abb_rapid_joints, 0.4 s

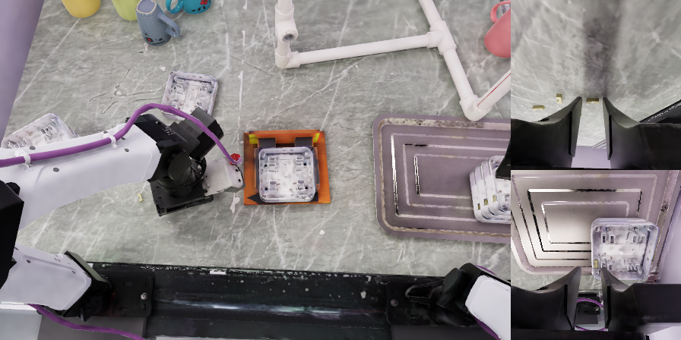R joints -26 68 54 -56 -8 -22, 209 -393 133, 37 -2 -93, -4 -100 1, 30. L joints -38 93 46 -45 -1 33, 176 194 13, -1 4 -100, -95 -31 0, 30. Camera -2 7 706, 34 3 -94, 3 -100 -2
T_ROB_R: MoveAbsJ [-25.6,67.9,53.6,-55.7,-7.9,-22.0], vmax, fine, tool0;
T_ROB_R: g_MoveTo 30.2;
T_ROB_L: MoveAbsJ [-37.9,93.2,46.0,-45.5,-1.4,33.5], vmax, fine, tool0;
T_ROB_L: g_MoveTo 30.3;

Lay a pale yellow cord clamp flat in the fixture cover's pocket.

T_ROB_L: g_MoveTo 8.4;
